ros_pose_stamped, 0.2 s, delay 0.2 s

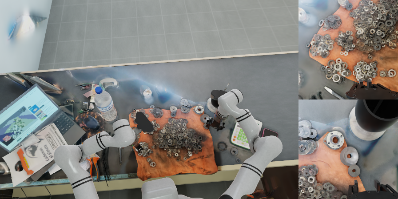R 380 -319 45, 0 -1 -100, -32 -95 1, 45. L 325 79 89, 13 -9 -99, -86 -50 -7, 15. Camera 9 32 1128, 47 -3 -88, -12 -99 -2
right_pose: {position: {x: 0.3801, y: -0.3194, z: 0.0445}, orientation: {x: 0.987, y: -0.161, z: 0.000, w: 0.003}}
right_gripper: {position: 0.0446}
left_pose: {position: {x: 0.3249, y: 0.0791, z: 0.0886}, orientation: {x: 0.863, y: -0.498, z: 0.080, w: 0.005}}
left_gripper: {position: 0.0148}

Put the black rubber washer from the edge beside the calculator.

right_pose: {position: {x: 0.3960, y: -0.3067, z: 0.0403}, orientation: {x: 0.989, y: -0.150, z: 0.000, w: 0.003}}
right_gripper: {position: 0.0449}
left_pose: {position: {x: 0.3252, y: 0.0792, z: 0.0886}, orientation: {x: 0.863, y: -0.499, z: 0.080, w: 0.004}}
left_gripper: {position: 0.0158}
